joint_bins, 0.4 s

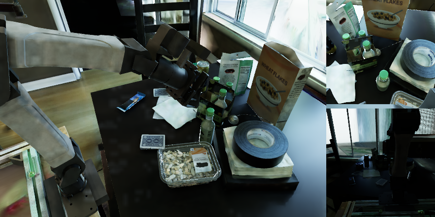R joints -3 79 58 -19 0 -1, 378 -21 231, 77 -4 -64, -5 -100 1, 50. Camera 56 -397 634, 39 64 -66, 84 -54 -2

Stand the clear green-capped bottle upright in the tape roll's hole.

127 150 127 151 126 127 179
